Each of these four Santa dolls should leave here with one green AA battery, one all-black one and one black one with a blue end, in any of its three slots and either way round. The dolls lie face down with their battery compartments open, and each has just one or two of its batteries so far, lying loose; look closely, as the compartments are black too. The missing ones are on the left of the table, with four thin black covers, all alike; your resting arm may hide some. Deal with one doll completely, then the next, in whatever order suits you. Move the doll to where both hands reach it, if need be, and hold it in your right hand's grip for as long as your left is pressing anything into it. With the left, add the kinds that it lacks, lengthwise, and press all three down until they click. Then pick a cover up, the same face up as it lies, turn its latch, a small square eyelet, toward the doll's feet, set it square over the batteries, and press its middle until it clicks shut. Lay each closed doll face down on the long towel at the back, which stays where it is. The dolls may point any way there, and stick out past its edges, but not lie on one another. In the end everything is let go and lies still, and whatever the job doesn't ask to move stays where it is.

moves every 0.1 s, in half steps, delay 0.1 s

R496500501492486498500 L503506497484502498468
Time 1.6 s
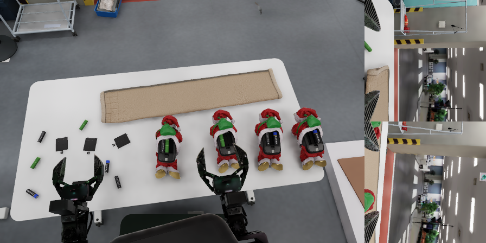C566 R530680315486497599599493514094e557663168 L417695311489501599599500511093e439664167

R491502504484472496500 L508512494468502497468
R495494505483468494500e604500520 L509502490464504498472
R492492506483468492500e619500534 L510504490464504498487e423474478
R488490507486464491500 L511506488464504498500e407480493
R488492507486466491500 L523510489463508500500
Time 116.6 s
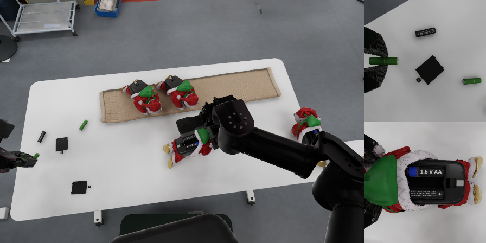C566 R528713324502600500474500597047e587635270 L368717308516595526587499450013e376639215

R460506487500514502490 L556476505502516500490
R467508490500514500490 L565478503500518498490
R469508491500514500490 L567480505500518498490
R473508492502510500490 L564482507502516499490
R479510495502510500490 L570482506502518499490
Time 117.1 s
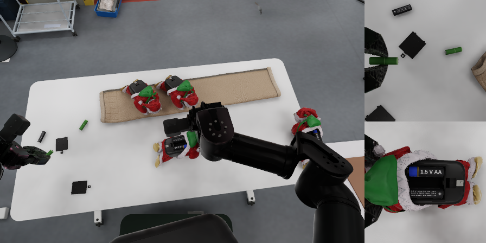C566 R520716321501600500486500599047e580639272 L383711309521595524578499438013e375637215

R482512496500508500490 L569484506500518498490
R486512499500506500490 L569486506500518498490
R491512502 L568486508502518499490
R493512503502504500490 L566486507502518499490
R493506503501502502518 L568488508500518498490
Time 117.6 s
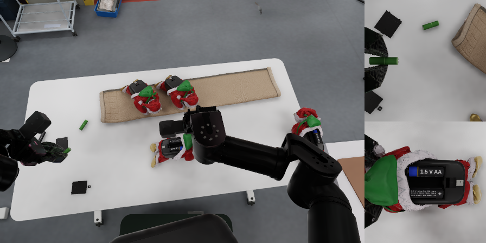C566 R517718319502600499490501599047e576641272 L399708310526594522569498427013e375637218

R493502503501500502518 L572490506500518498490
R493500503502500500516 L570490508502518499490
R495498503502500500508 L572490506501518496490
R497498503 L574490507501518496490
L570492508502516499490
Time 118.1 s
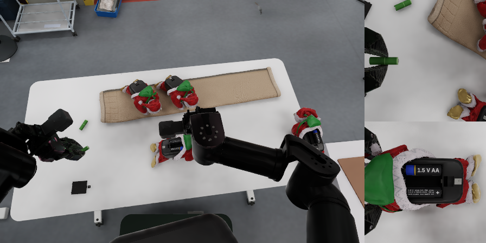C566 R517719319501600500490500600063e577642271 L418705312531593517555497417013e377639225

R498500501499500512500 L570494508500518498490
R498500501497498524500 L574494507501518496490
R502502499494498525500 L572492508501518496490
R500500500496496526500 L572494506500518498490
R497500497496496526500 L574494509500518498490
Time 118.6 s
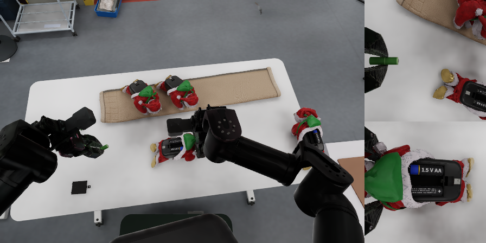C566 R516719320484599497487500599064e584644266 L435703313535593513542496410013e381641233

R500500498497498524500 L572494506501518496490
R500502500496498526500 L570496508501518496490
R500502500496496528500 L574498509500518498490
R504502501494498525500 L572498508500518498490
R502502499495498523500 L570498506500518498490
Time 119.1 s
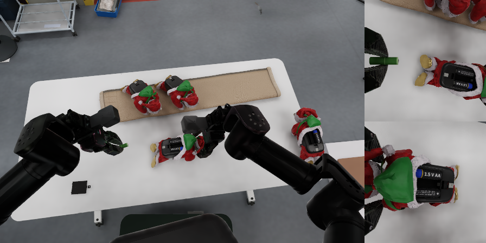C566 R515719319461592493483501598064e591647259 L453702314539592507527495404013e388644242

R502502500497498524500 L566500507500516498490
R502504500497498520500 L560500506500514498490
R504504501497500514500 L542500506500510498490
R502502500497500514500 L534500504500510498490
R502502500497498514500 L530502505500510498490
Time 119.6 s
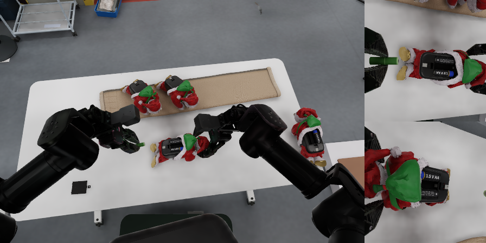C566 R515719319448585489480500598064e594648255 L465702315541591503517495402013e393645249

R502502500497498512500 L528502504500508500490
R502502500498500510500 L522502503500506500490
R502502500498500508500 L518502502500506500490
R502502500498500508500 L516502502500506500490
R502502500498500508500 L518502502500506498490
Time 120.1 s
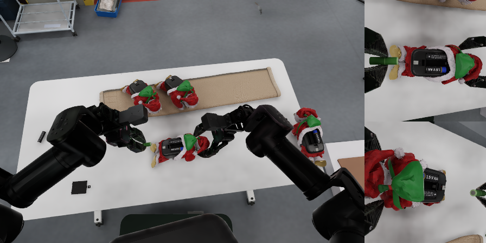C566 R514719319440579487479500598064e594649254 L470703316542591500511495401013e396646252

R502502500498500508500 L518502502
L510502502
R500500500500500500460 L506500501
R500498500500500500460
R498500500500500500460
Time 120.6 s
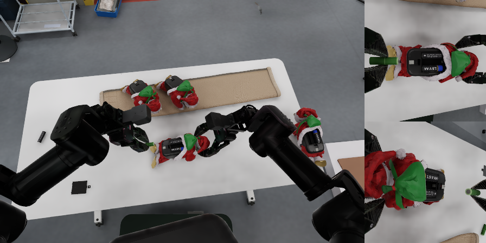C566 R516719320437577487479500598051e595649253 L473703316542591499509495401013e397646253

R494502499500500500460
R494502499500500500460
R494504499500500502460
R494504499500500502460
R494504499
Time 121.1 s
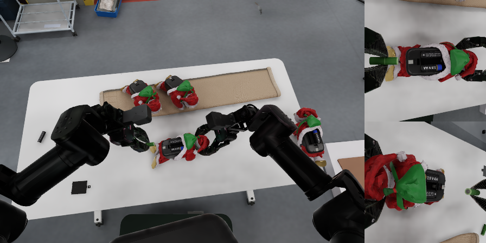C566 R516718319437577486479500598049e595649253 L473703316542591499509495401013e398646253

R492504498
R494504499
R494504499
R494504499
R494504499
R494504499
R494504499
R494504499 L522496503
R494504499 L542492504498500501490
R494504499 L565492505
R494504499 L572494506498498501490
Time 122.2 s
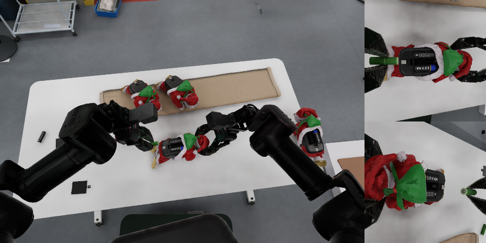C566 R516718319437577486479500598049e595649253 L478702317542591499510494401013e402647256

R494504499 L557496503
R494504499 L551502503
R494504499 L548510505500498502490
R494504499 L537508500
R494504499 L527510500
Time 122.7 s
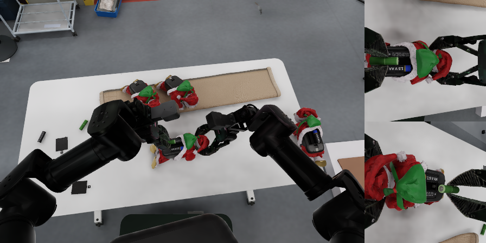C566 R515718319437577486479500598049e595649253 L493703318541591498511493401013e413648263

R494504499 L524516503498496501490
R494504499 L521512499
R494504499 L515510499
R494504499 L512510501
R494504499 L513512499
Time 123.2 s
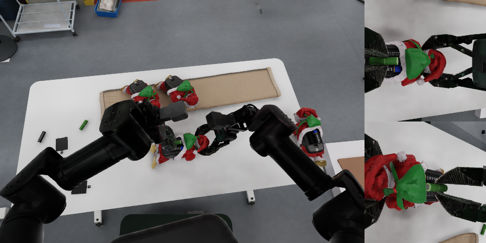C566 R515718319437577486479500598049e595649253 L497705318540591498513492401013e418649265

R494504499 L509512498
R494504499 L504508499500502500514
R494504499 L503504497500502500507
R494504499 L500502498500500500505
R494504499
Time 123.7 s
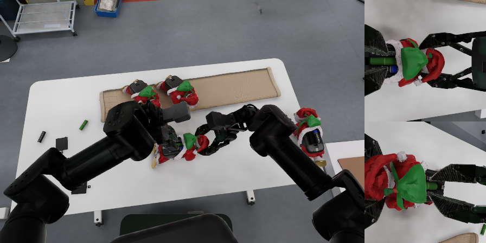C566 R515718319437576486479500598048e595649253 L499707318540592498513492401020e419649265

R494504499
R494504499
R494504499
R494504499
R494504499 L500490500
R494504499 L498482501
R494504499 L498488501498502508480
R494504499 L496498501497502520480
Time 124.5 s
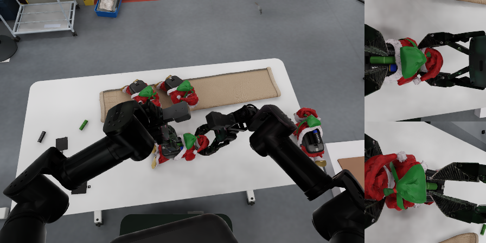C566 R515718319437576486479500598048e595649253 L499705318540592497513492401016e420648266

R494504499 L500504502498502524487
R496504499 L501504502498504524500
R496504499 L500502502499502514500
R494504499
R494504499 L496500501
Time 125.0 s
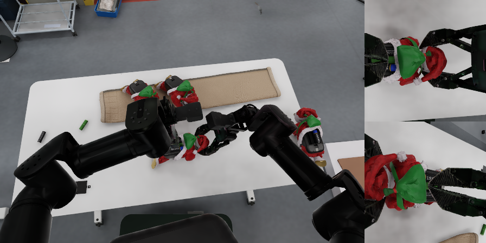C566 R515718319437576486479500598048e595649253 L499706318525597495512492401000e426642272

R496504499 L496502501
R496504499
R494504499
R494504499
R496504499
R496504499
R496504499
R497504497
R497504497
R496504499
R496504499 L502508500
R497504497 L504518499
R496504499 L505522497
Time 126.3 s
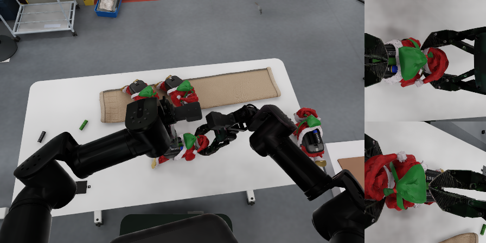C566 R515718319437576486479500598048e595649253 L498707319524597496513492401000e426642272

R496504499 L507522496
R496504499 L507522496
R497502497 L505522495
R497502497 L501494496
R496502499 L497468497
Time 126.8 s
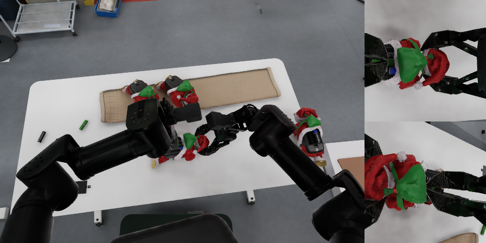C566 R515718319437576486479500598048e595649253 L499709319525597496513492401000e427643272

R496504499 L495476511
R496504499 L499494533
R497504497 L500514516
R497504497 L506518499
R496504499 L508522492
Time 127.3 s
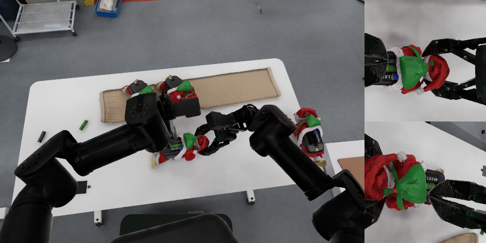C566 R515718320437576486479500598048e595649253 L498708322524597496512492401000e427642273

R496504499 L508522494
R497504497 L507518497
R497502497 L507520496
R497502497 L503494497
R497502497 L500468500
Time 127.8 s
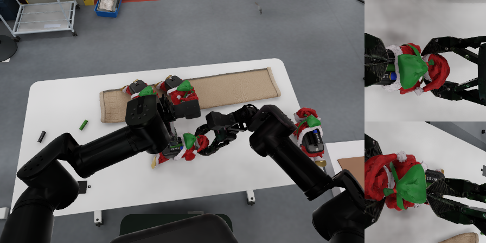C566 R515718320437576486479500598048e595649253 L498709321525597495513492401000e427643272

R497504497 L502472474
R496504499 L506486458
R497504497 L510502449
R497504497 L507514479
R497504497 L503522505
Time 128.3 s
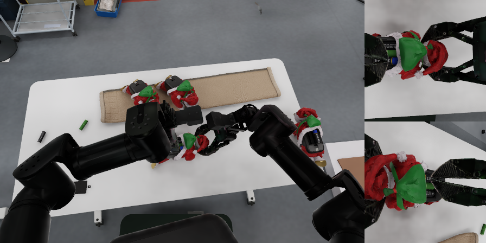C566 R515718320437576486479500598048e595649253 L499706314525597495512492401000e426643272

R497504497 L503516507
R497502497 L504514499
R497502497 L505518497
R497504497 L505512497
R496502499 L505516497e510516490
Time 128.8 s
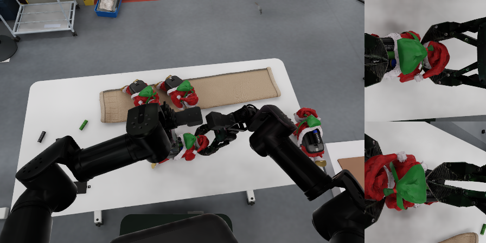C566 R515718320437576486479500598048e595649253 L499708316525597495513492401000e426644271

R497502497 L505520497e513520489
R497502497 L505512497
R497502497 L502502499
R497502497 L502502499
R497502497 L503504497
